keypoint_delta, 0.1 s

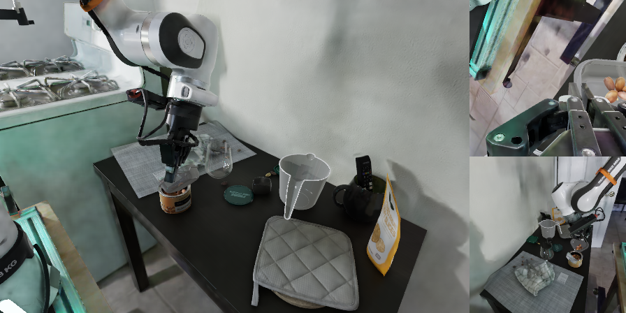R -133 354 459, -19 87 -46, 19 49 85, 7. Camera 502, 2 54 84, 100 -4 0

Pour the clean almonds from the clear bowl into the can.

R508496499502496494500491481
